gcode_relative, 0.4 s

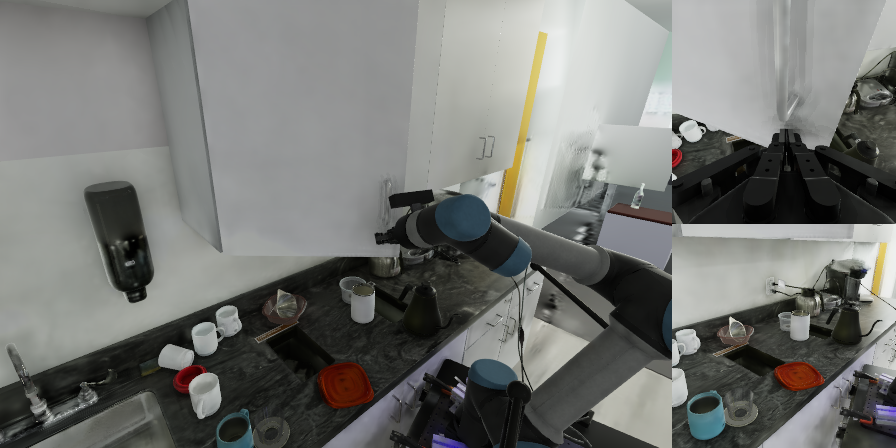R 240 190 521, 82 -28 -50, -32 -95 0, 1. Camera -241 757 852, 71 -60 -37, -65 -76 0

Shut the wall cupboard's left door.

G91 G1 X55.5 Y-35.1 Z-0.3 A0.2 B0.3 C-2.4 S0.2
